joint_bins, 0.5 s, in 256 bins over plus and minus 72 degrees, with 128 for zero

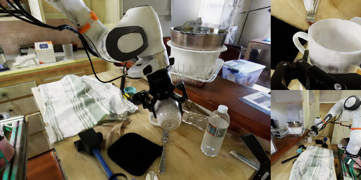R joints -24 9 4 -126 -23 152 122, 582 -233 154, 23 -26 -94, 80 -50 33, 81. Camera 264 -596 495, 40 78 -47, 90 -44 3

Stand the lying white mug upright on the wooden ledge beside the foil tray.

126 132 129 132 146 150 137 122
